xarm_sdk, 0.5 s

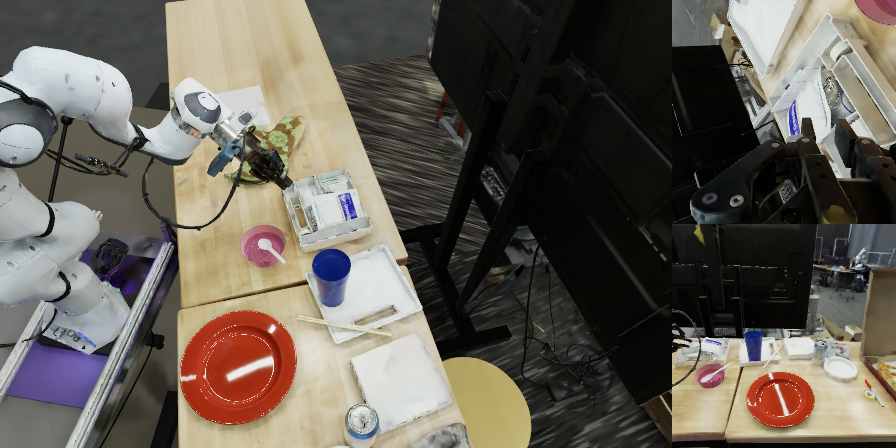R 430 354 139, 76 -25 -60, -56 20 -80, 23. Camera 691 -419 1035, -10 59 -80, 99 16 0
arm.set_servo_cartesian([429.7, 353.6, 139.1, -126.9, 0.8, -108.7])
arm.set_gripper_position(225)

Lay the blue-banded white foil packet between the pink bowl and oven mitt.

arm.set_servo_cartesian([437.4, 379.6, 124.3, -127.7, 0.4, -107.4])
arm.set_gripper_position(233)
